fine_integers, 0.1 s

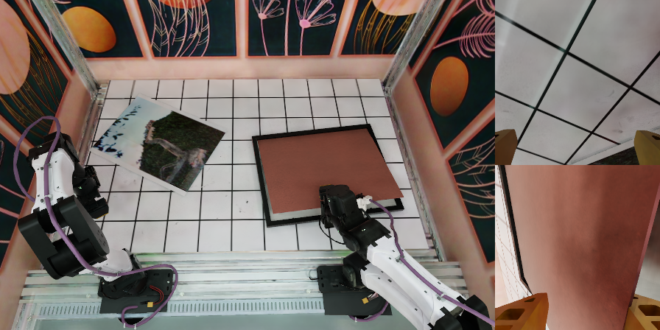R 221 -243 68, 73 7 -68, -67 -13 -73, 44. L 213 417 111, 1 -1 -100, 87 48 0, 78. Camera -165 1 948, 50 -1 -87, -2 -100 0
22126,-24348,6806,-18733,15870,-7408,4377,21295,41734,11079,15908,26989,-40,7808

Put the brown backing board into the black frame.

22690,-23699,6150,-19294,17030,-5730,6079,21282,41728,11086,15918,26996,-61,7953
